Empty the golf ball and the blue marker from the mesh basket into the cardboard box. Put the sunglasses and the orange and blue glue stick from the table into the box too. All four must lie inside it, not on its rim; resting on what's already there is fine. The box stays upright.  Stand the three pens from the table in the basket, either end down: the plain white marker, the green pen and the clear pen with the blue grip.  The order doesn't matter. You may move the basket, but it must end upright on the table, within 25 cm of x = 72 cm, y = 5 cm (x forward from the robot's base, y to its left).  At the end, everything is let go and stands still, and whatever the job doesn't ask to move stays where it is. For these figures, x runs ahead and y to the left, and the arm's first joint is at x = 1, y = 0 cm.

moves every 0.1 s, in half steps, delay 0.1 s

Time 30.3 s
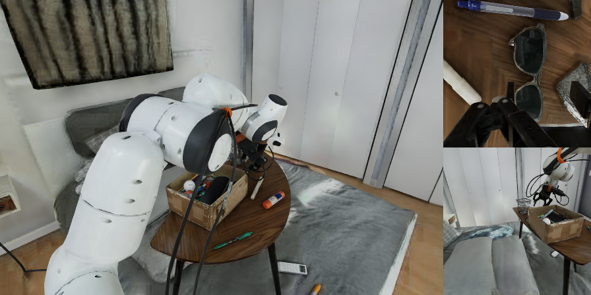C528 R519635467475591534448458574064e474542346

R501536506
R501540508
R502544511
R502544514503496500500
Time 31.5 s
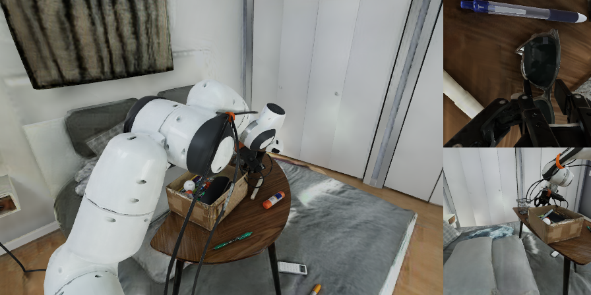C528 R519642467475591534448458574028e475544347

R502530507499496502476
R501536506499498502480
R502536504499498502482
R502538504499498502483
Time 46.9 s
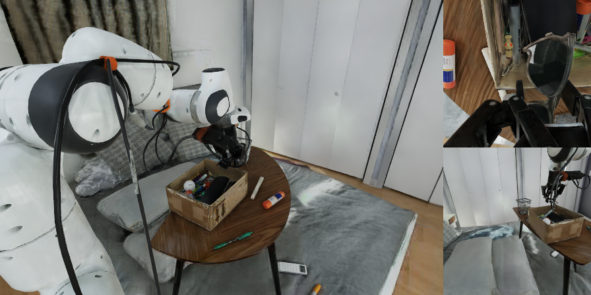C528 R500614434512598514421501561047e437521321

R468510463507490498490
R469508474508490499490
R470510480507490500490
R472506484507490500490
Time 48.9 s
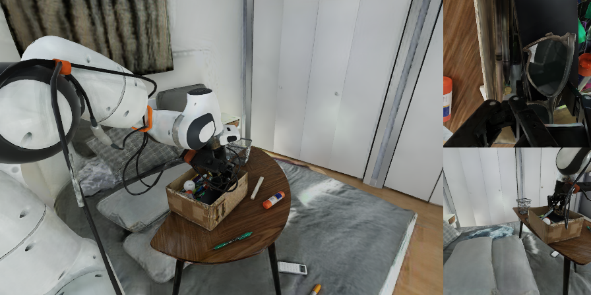C528 R491624422512598517417500556047e427520313

R499500504
hold
hold
hold
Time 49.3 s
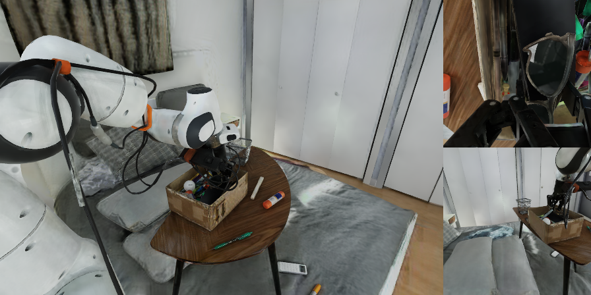C528 R491624423512598518417500555047e427520313

hold
hold
hold
hold
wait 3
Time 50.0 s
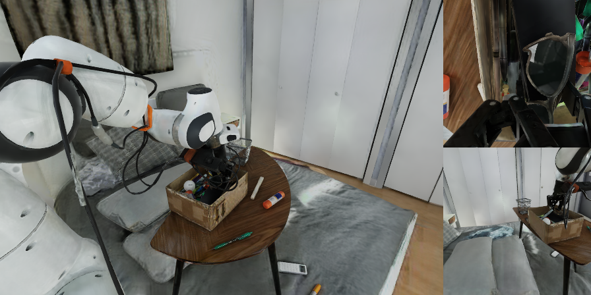C528 R491624423512598517417500556047e427520313

hold
hold
hold
R498498499500502500516
R500500497500502500516
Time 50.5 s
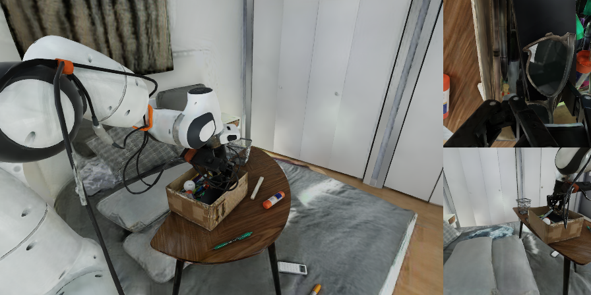C528 R491624423512598517417500556047e428520314

R500500497500502500516
R500500497500500500511
hold
hold
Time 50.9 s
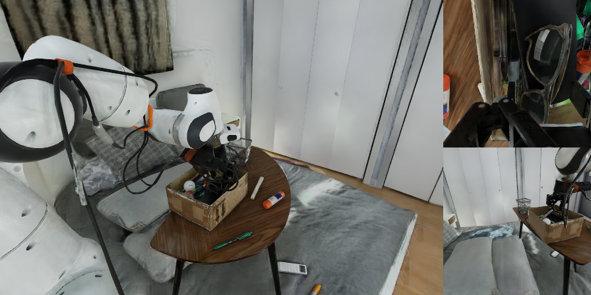C528 R491624423512598517417500556063e428520314

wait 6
R501480498
R504462498
R526450495499502502500
R549446492499504502500
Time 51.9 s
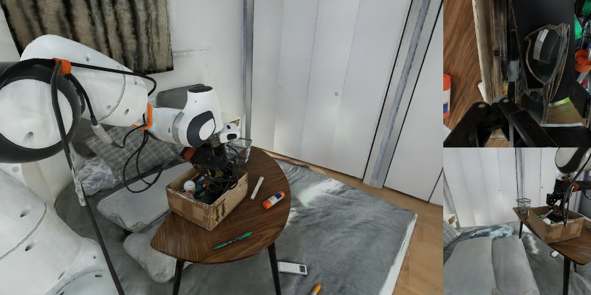C528 R491623423511598517417500556063e427520313

R571456488498506503500
R587468488496506505500
R596482489495504504500
R600494493494504505500
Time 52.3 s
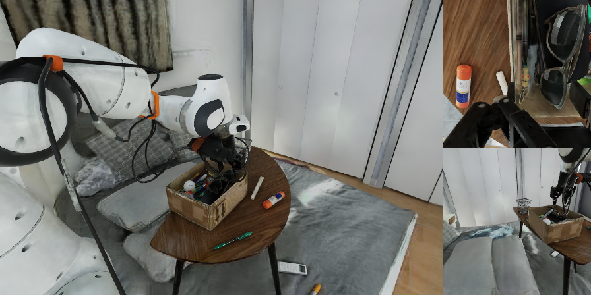C528 R498615421511598516420499560063e427520313

R604508495492504504500
R605516496492504504500
R604526498489504504494
R603534500489506504494
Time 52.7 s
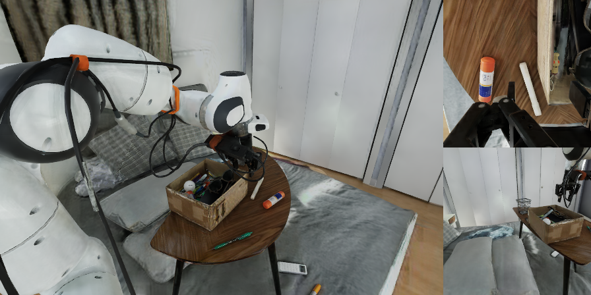C528 R511614418509599514423498564063e434520316

R598546503488508506494
R591558506488510506500
R586568509487514508500
R580572510487516508500
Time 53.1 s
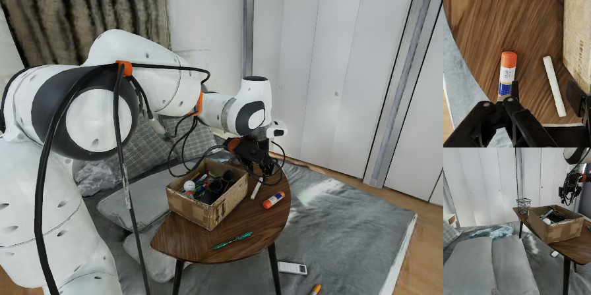C528 R523619417505599510426497567056e444522322

R563556512489512504500
R557550510489512504500
R551544508489510502500
R550540507489510502500
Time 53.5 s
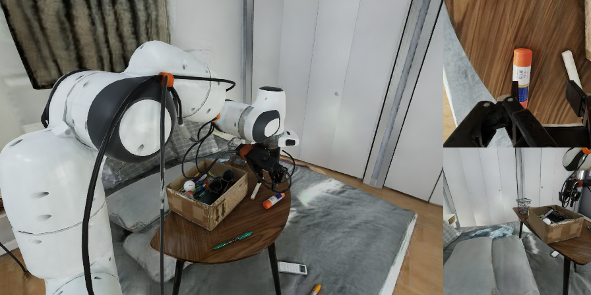C528 R532629417501600505432497573056e455526328

R545536506490508500500
R537534508493506500500
R529532504494504498500
R522530504494502498500
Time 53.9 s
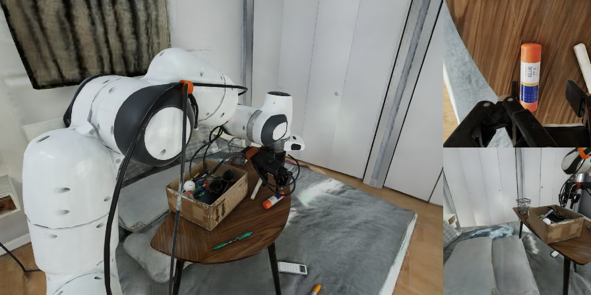C528 R536633418499600503434497575056e460528330

R520528503495502496500
R520528503495500496500
R522528504495500494500
R522526504495500494500
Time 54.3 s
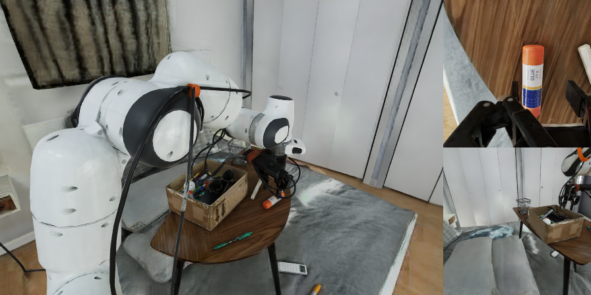C528 R536636418497600502435497576056e463529331

R522520507498500493500
R521516508498500493500
R521512508498500493500
R521510508498500493500
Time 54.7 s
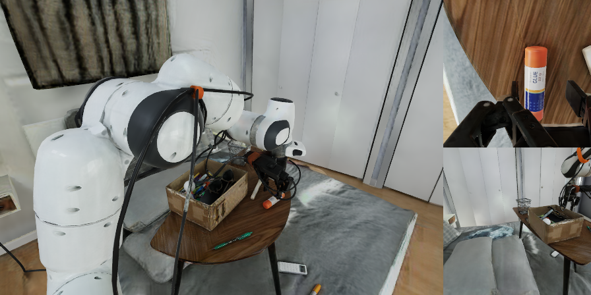C528 R537638417497600501436497576056e464530332

R520510507498500493500
R520512507498500493500
R515510506
R510508507
R505504506
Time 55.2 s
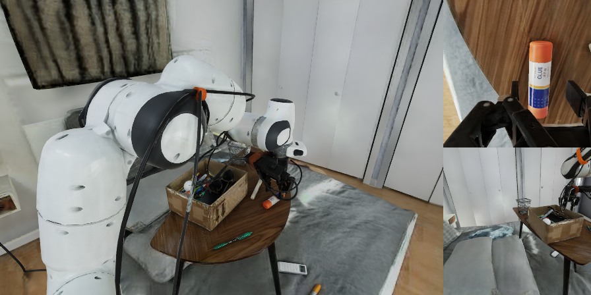C528 R539639418499600500436499577056e464530333

R502500504
hold
hold
hold
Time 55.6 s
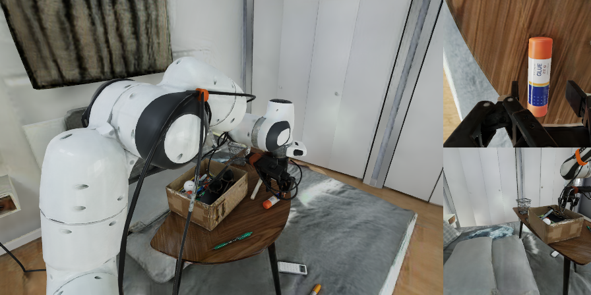C528 R539640418500600500436500576056e465531333

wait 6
R497504498
R496510499
R496520499
R496532499500498500500
R496542502
R496546502
R497540500
R497534500
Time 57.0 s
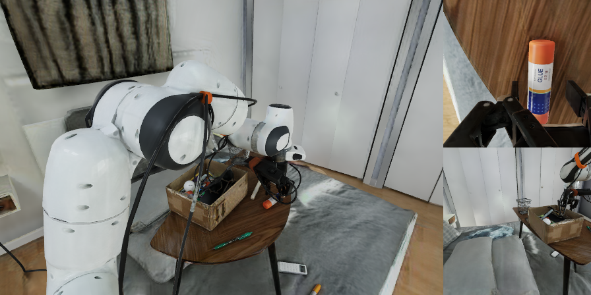C528 R539644419500600500435500576056e466532334

R500522500500498500460
R500514500500498500460
R500508500501498498460
R500506500501498498460
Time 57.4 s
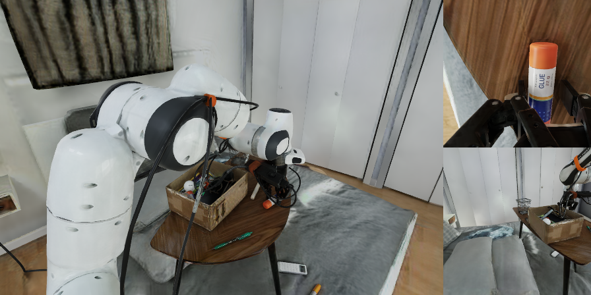C528 R539647419499600500435500576038e467533335

R498506499500498500466
R497506498500498500474
R497506498500498500474
R497506498500498500474
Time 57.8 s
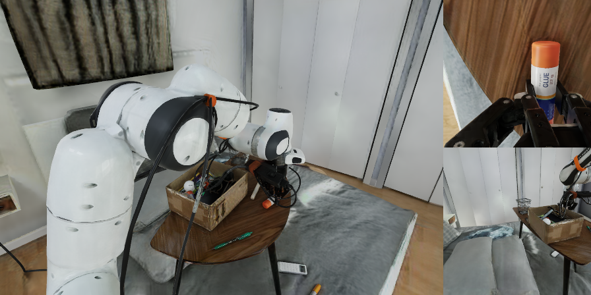C528 R539647419500600500435500576026e467533335

R497506498
R497506498
R497506498
R497506498
R496492495
R495478494500498500490
R474454485500484500490
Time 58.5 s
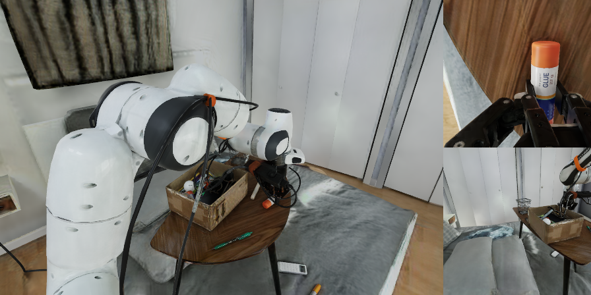C528 R539647419500600500434500575026e467532335

R452430477500472500490
R428408469499460502490
R409392462500454503490
R394386458499450504490
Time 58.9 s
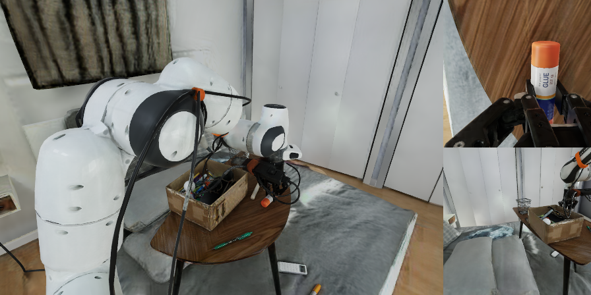C528 R535641417501600500424501565026e462529332

R389388454499448504490
R388392453499446504490
R386398455502446504490
R390408457502448504490
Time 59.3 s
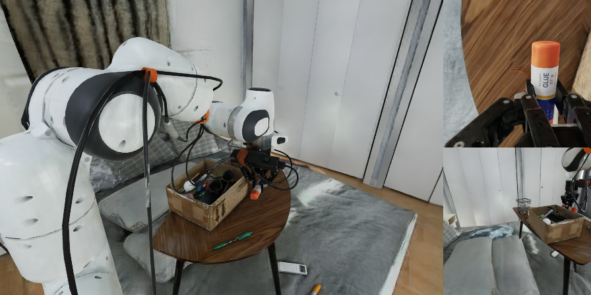C528 R522627412501600499409502541026e448523324

R393416460502450504490
R395428466499450504490
R397438470499450504490
R395448476501448506490
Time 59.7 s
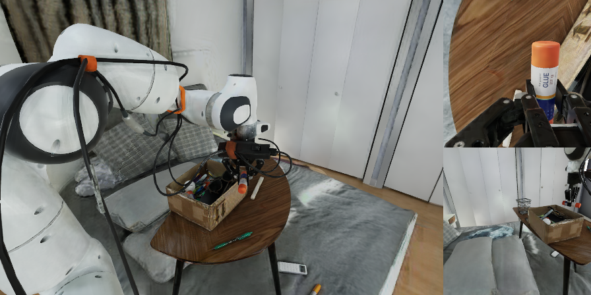C528 R508617408502600499401502515026e435520316

R393456480501448506490
R390466483501446506490
R391474486502446504490
R395484486502446504490
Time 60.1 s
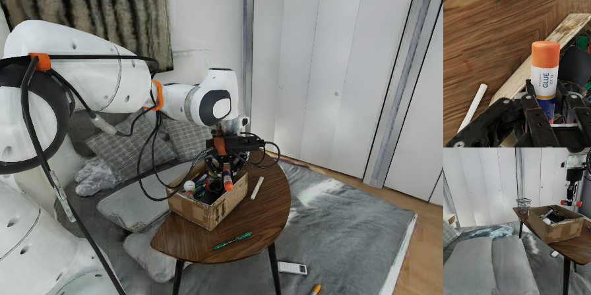C528 R495613406502600499401502488026e427520309

R400490487501446506490
R410504490501446506490
R420516493501446506490
R438528496501450506490
